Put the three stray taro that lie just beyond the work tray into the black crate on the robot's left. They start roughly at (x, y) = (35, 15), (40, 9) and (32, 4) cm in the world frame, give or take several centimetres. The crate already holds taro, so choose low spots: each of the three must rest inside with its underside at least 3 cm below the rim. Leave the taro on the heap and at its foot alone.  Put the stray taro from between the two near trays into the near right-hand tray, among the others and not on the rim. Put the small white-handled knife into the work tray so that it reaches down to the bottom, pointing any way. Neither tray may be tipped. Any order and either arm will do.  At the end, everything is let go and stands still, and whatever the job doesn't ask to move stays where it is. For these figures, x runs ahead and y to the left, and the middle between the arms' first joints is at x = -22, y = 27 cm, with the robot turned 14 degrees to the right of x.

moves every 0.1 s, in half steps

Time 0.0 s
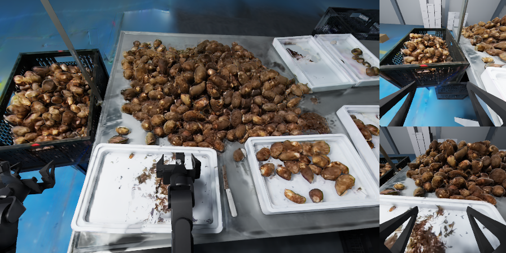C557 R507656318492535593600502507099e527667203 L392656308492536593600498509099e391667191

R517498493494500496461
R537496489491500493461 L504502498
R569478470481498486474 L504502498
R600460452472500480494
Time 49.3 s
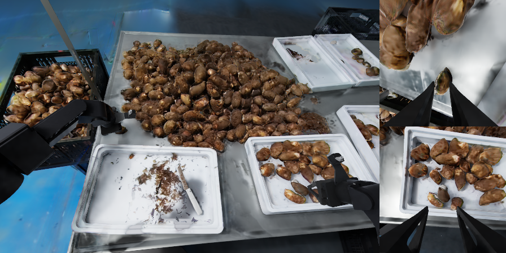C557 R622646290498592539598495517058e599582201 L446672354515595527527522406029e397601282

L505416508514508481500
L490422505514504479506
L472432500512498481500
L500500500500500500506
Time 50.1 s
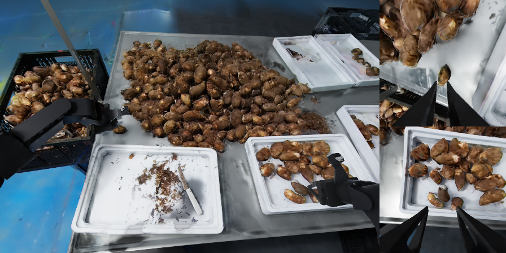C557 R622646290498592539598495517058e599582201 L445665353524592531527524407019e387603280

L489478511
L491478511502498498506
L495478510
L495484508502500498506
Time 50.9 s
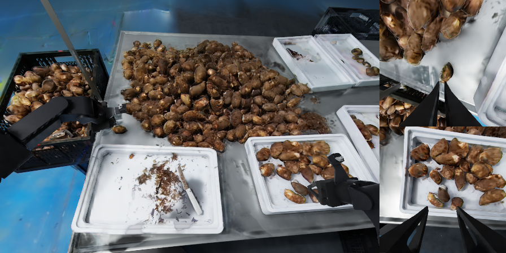C557 R622646290498592539598495517058e599582201 L443663354524592532528525407009e386602280

hold
L502500500500500500506
hold
L500500500500500500506
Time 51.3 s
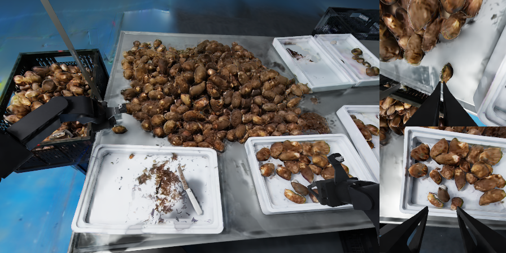C557 R622646290498592539598495517058e599582201 L443663354524592532528525407003e386602280

hold
L500500500500500500506
hold
L500500500500500500506
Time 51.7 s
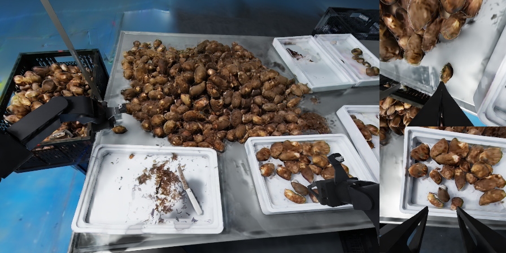C557 R622646290498592539598495517058e599582201 L443663354524592532528525407000e386602280

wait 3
L504496504502504500540
L507490509504508498540
L511496509506522497540
L510508503504530496522
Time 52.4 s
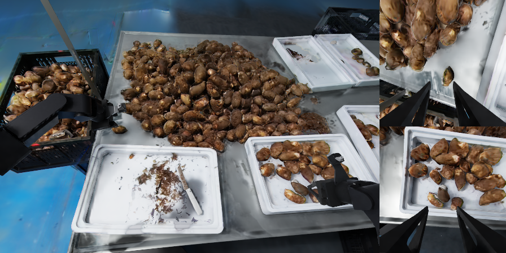C557 R622646290498592539598495517058e599582201 L445661355532589532518528406047e386600281

L500532500498516506510
L502544500495504512500
L508546499493498511500
L508544497491496509500
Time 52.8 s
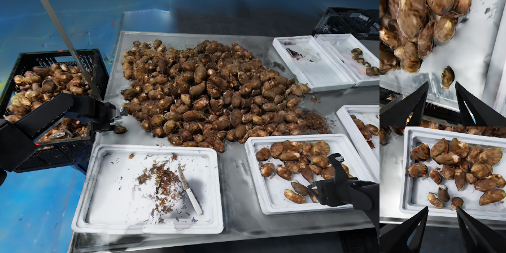C557 R622646290498592539598495517058e599582201 L445666355529591529513526404053e392598282

L502542498491494509500
L496544498493494511500
L494542498495496512500
L494540496495496510500
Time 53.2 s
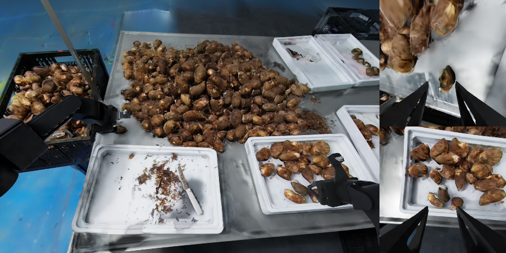C557 R622646290498592539598495517058e599582201 L444672356523594527515524404053e398598283

L498528496496496506495
L502516496496498504495
L502510496498500502492
L506512495500502502492
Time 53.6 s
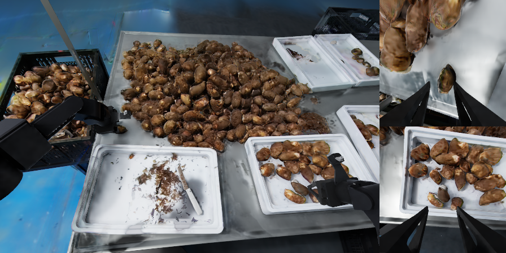C557 R622646290498592539598495517058e599582201 L443674356521594526516523404044e400598284

L507512493500502502492
L504510494500502502492
L504506494498502502492
L504506496498500502492
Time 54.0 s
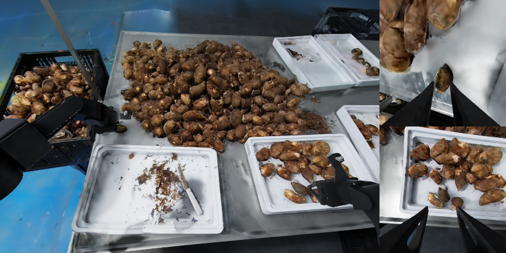C557 R622646290498592539598495517058e599582201 L443674356520595526515523404031e400598284

L508504499500500500492
L504504498500500500492
L502504496500500500495
L502504496498502500495
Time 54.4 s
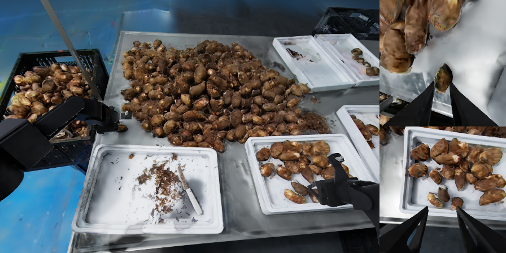C557 R622646290498592539598495517058e599582201 L444674356520594526516523404030e401598284

L500504496498500500506
L502504496
L502504496
L500504496
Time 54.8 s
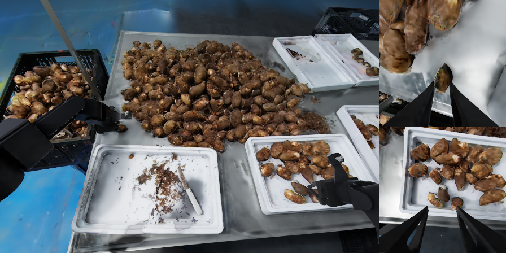C557 R622646290498592539598495517058e599582201 L444674356520595526516523404030e401598284

L498504498
L498504498
L498504498
L500504498
L500504498
L498504498
L500504498
L500504498
L500504498
hold
L500502498500500500525
L500502498500500500525
L500500500500500498517
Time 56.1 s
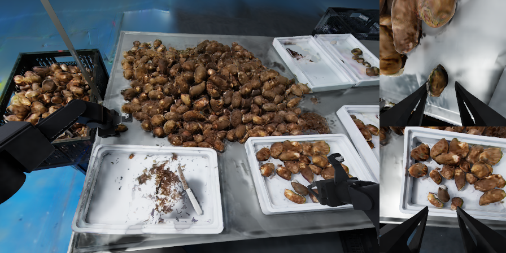C557 R622646290498592539598495517058e599582201 L444677354520595524516521404052e401600283

L497480512
L497480512
L499488508
L501488508
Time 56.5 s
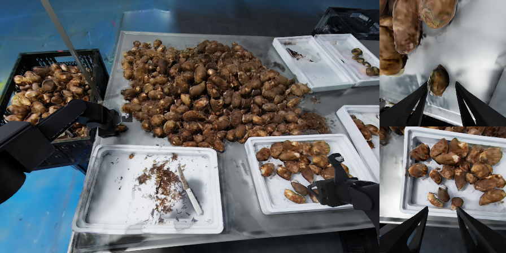C557 R622646290498592539598495517058e599582201 L444677355520595524516521404053e401600283

L500488506
L498492504
hold
hold
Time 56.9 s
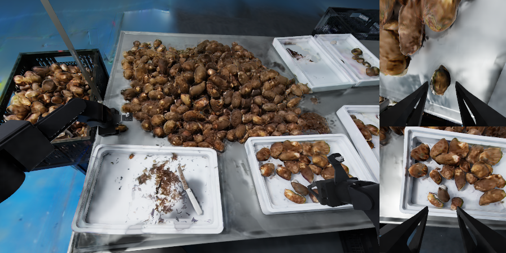C557 R622646290498592539598495517058e599582201 L444675355520595525515522404053e401599283

hold
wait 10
L506502500
L510504499500502500500
L508510501
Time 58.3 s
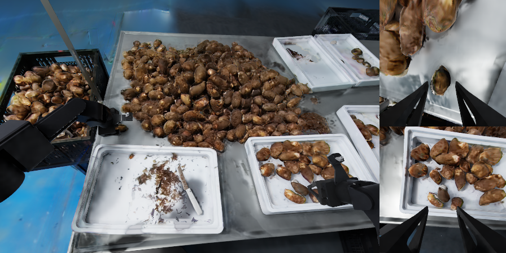C557 R622646290498592539598495517058e599582201 L445675355522594525515522404053e401599283

L504514502
L500512502
L506506500
L510502501502502502495
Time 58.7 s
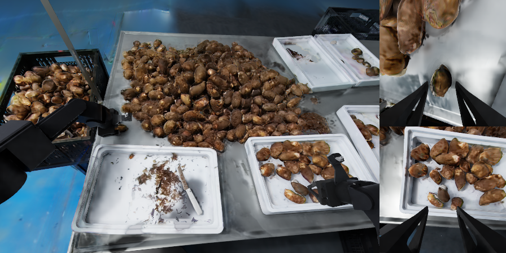C557 R622646290498592539598495517058e599582201 L444677356522594525516522404053e402599284

L510500501502502502495
L510500499502502502492
L506502498500502502492
L508502497500502502492
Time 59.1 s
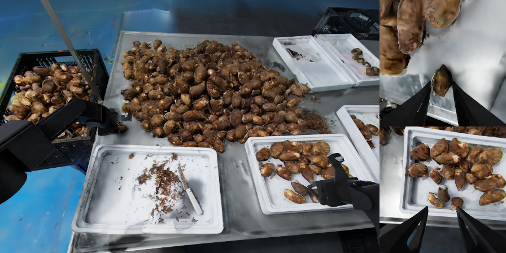C557 R622646290498592539598495517058e599582201 L444677356521594525516522404040e402599284

L508500499500502502492
L508500499500500500492
L502500500500500500492
L500500500500500498495
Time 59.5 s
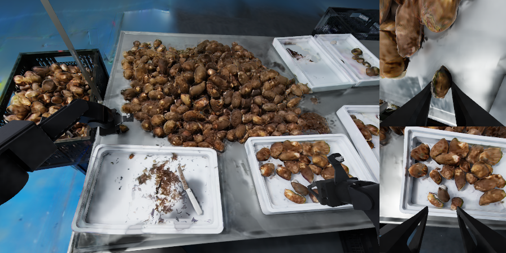C557 R622646290498592539598495517058e599582201 L445677355521594525515523404037e403599284

L498500502500500500495
L498500500500500500506
hold
hold
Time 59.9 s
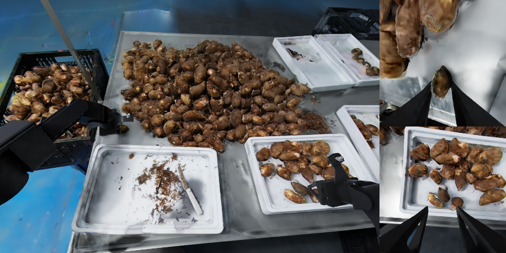C557 R622646290498592539598495517058e599582201 L445677355521594525515523404037e402599284

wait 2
L482494505500498500500
L467488507502496498500
L479474506504500494500
L492462503505504488500
L502452502507506489500
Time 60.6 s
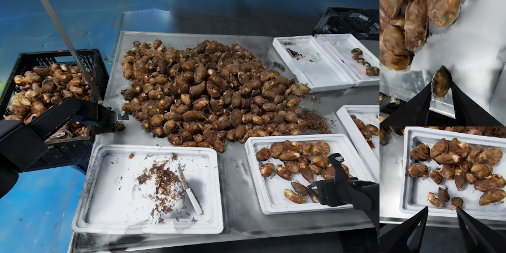C557 R622646290498592539598495517058e599582201 L442673356524593527515524404037e396599283

L504440504509506489500
L494432505511506485500
L486430505513506485500
L470452496509500487500
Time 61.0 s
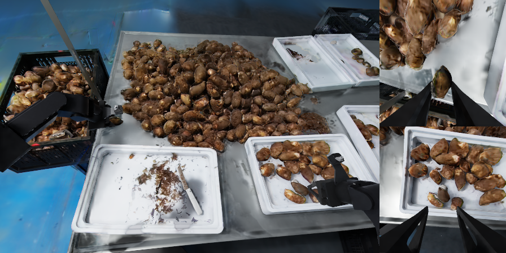C557 R622646290498592539598495517058e599582201 L441663356533589532514528405037e385598281

L463472489505492486500
L437488483501474484500
L416498477497460482500
L397498478500454478500
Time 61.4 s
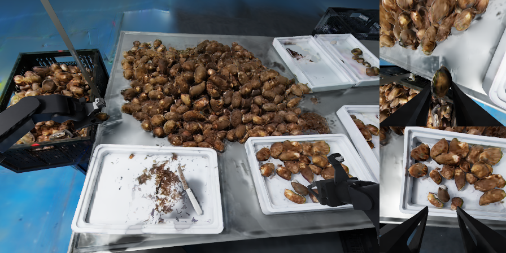C557 R622646290498592539598495517058e599582201 L427658356534585541539528412037e370603274

L395482489504450474500e408558426
L402480498506452476500e429552432
L412492501506452476500
L405504502502450480500
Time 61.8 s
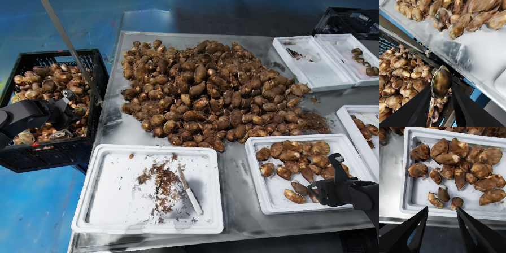C557 R622646290498592539598495517058e599582201 L408656357528578556572522434037e357612262

L395506503502448480500
L385502509504446480500
L385502507502446480500
L389502507502448478500
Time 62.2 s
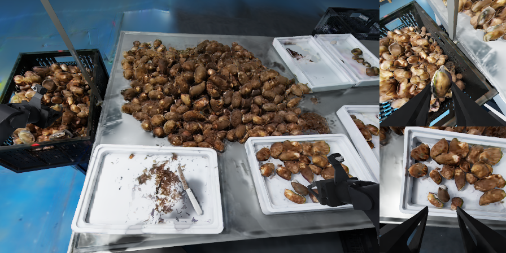C557 R622646290498592539598495517058e599582201 L386655360515574566594510467037e352617255

L393498509502450478500
L385502513504446476500
L376508514504440476500
L405540508495454486500e516522499
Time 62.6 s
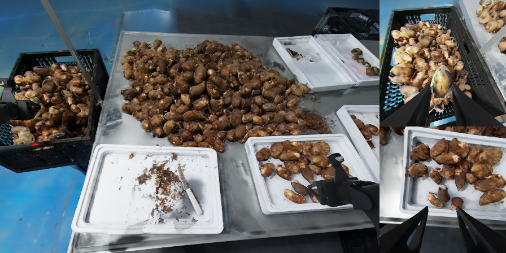C557 R622646290498592539598495517058e599582201 L365653363500569572600496503037e352620253

L449564506489474491500e527518512
L480602502480484494500
L486626497476486498500
L479618490476488504500
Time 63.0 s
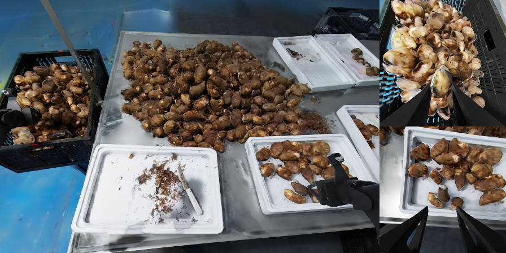C557 R622646290498592539598495517058e599582201 L359672363494577563599495516037e357622256

L479590490479492506500
L486558497485494507500
L492546497487492507500
L500528498492496503514
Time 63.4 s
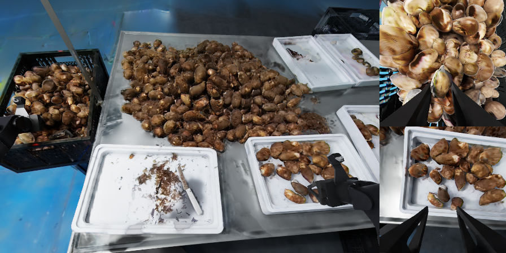C557 R622646290498592539598495517058e599582201 L356683362488582556598501520038e362621261

L504514498496500502514
L500502500500500500510
L506504500
L506504500
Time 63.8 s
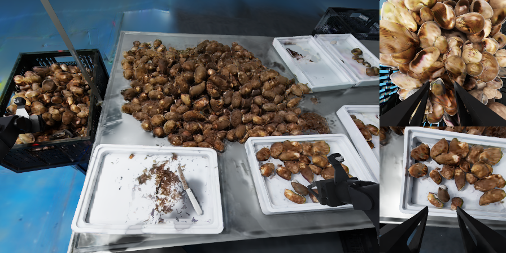C557 R622646290498592539598495517058e599582201 L355684362487583554598501522049e363621261

L506504500
L508502501
L506502500
L506502500
L504502500
L504500500
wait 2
L504500502
L504500502
hold
L504502500
L504502500
hold
L487500489
L468500477502498502500
L469462485510500499500
L469430491516502497500
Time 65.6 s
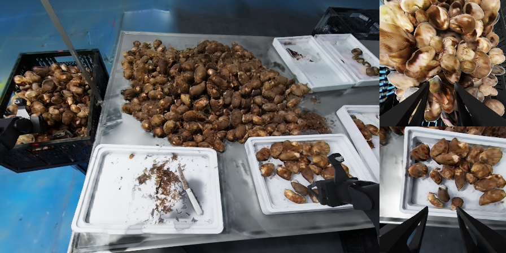C557 R622646290498592539598495517058e599582201 L357681361490581558598499518049e360622258

L467386487524504498500
L480362480528506498500
L511362459524508500500
L535368441516508499500
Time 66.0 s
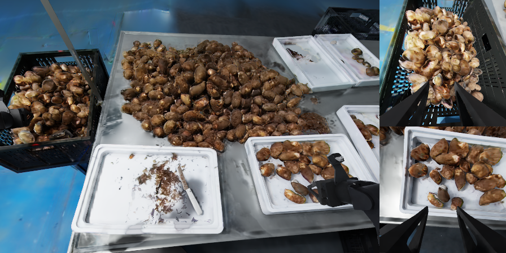C557 R622646290498592539598495517058e599582201 L358659356494573568599495515049e350624248

L535398445510506499500
L514426453506502500500e477508460
L488462471e486506475
L475488482
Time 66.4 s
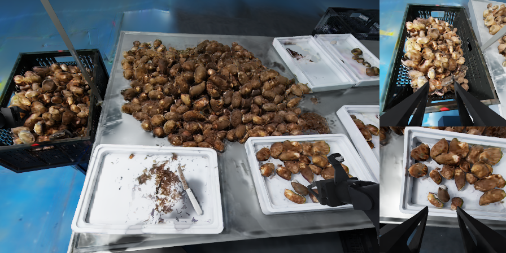C557 R622646290498592539598495517058e599582201 L365648350497570571599493512049e347626242

L473496490
L475496490
L473498490
L473496490
L477498492
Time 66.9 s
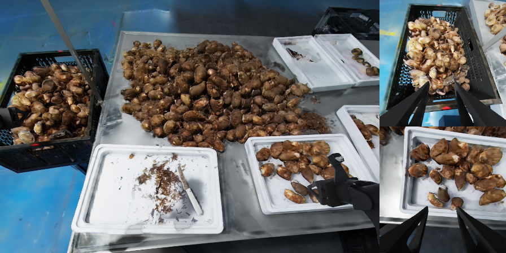C557 R622646290498592539598495517058e599582201 L363648349495571571599494513049e346626241

L486498495
L496498498
hold
hold
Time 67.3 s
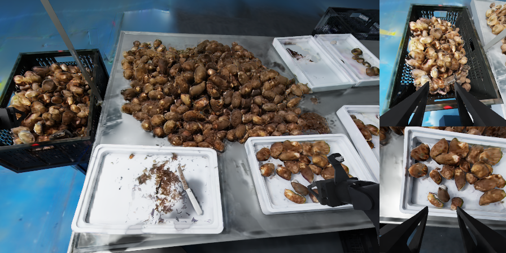C557 R622646290498592539598495517058e599582201 L362648349495571571599494513049e346625241

hold
hold
hold
hold
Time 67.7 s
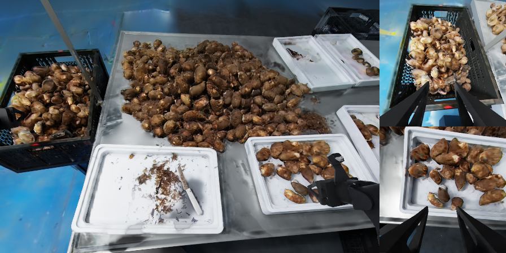C557 R622646290498592539598495517058e599582201 L362647349495571571599494513049e345625241

hold
hold
hold
hold
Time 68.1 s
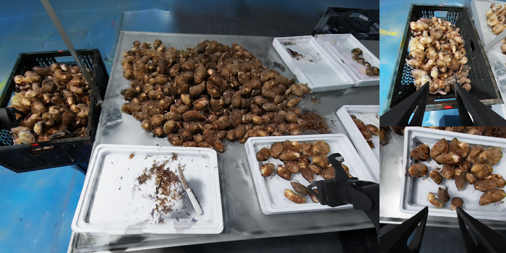C557 R622646290498592539598495517058e599582201 L362647349495571571599494513049e345625241

hold
hold
hold
hold
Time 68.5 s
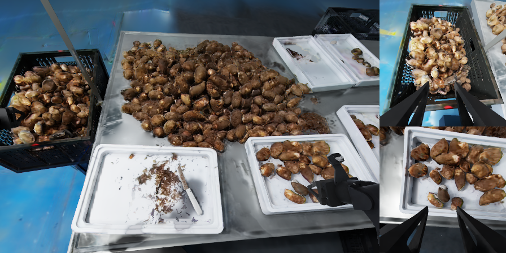C557 R622646290498592539598495517058e599582201 L362647349495571571599494513049e345625241

done
